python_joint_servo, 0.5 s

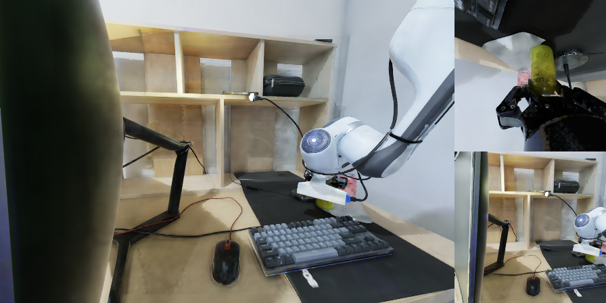R joints -19 31 18 -119 -107 135 137, 658 -124 98, 50 -63 -59, 79 62 1, 61. Camera 126 382 338, 97 -16 -16, -16 -99 0
arm.servo_j([-0.328, 0.537, 0.309, -2.070, -1.867, 2.354, 2.398])
arm.gripper.move(0.061)

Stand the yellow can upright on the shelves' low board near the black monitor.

arm.servo_j([-0.343, 0.423, 0.333, -2.121, -1.779, 2.375, 2.311])
